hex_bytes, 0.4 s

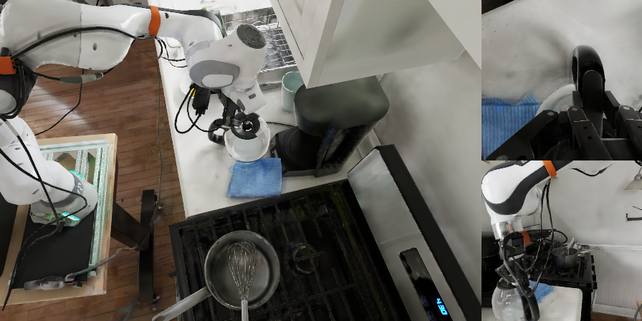R -50 810 535, -21 98 2, 13 0 99, 28. Camera 958, 0 90 44, 100 0 0

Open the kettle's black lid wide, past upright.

7FF8067FF7FB7FA800FF8
